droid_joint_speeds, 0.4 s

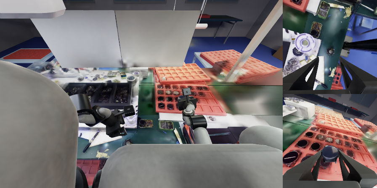R joints 32 13 0 -137 -14 35 -5, 514 -222 126, 92 -6 -38, 3 -97 24, 47. L joints -60 86 -90 -137 31 30 -25, 282 145 168, 4 -43 -90, -96 -28 9, 59. Torso joints 639. Base. Camera 65 60 634, 69 0 -72, 0 -100 0

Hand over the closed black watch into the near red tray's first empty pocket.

[0.02, -0.30, 0.53, 0.07, 0.49, 0.09, -0.31, 0.59, 0.03, -0.77, -0.10, -0.01, 0.32, 1.28, 0.80, 0.31, 0.000, 0.000, 0.000, 0.000]
